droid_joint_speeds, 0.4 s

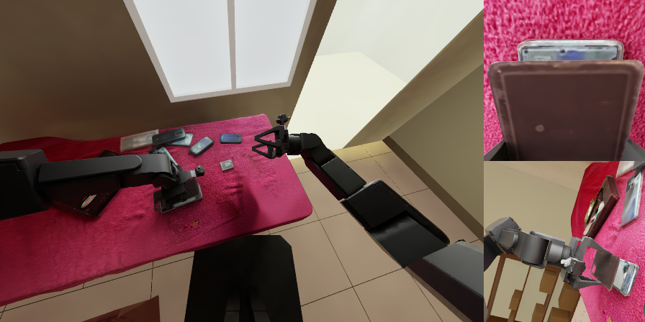R joints -23 25 37 -82 -113 19 59, 517 -29 190, 1 100 0, 33 -1 -94, 99. L joints 50 -55 -92 109 52 -6 -65, 406 239 53, 1 0 -100, -93 -38 -1, 72. Torso joints 61. Base. Camera 220 24 563, 53 -1 -85, 0 -100 1

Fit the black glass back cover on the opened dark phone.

[0.00, -0.01, -0.01, 0.00, 0.00, 0.00, 0.00, 0.00, -0.02, 0.00, 0.00, -0.02, 0.00, 0.00, 0.00, 0.38, 0.000, 0.000, 0.000, 0.000]
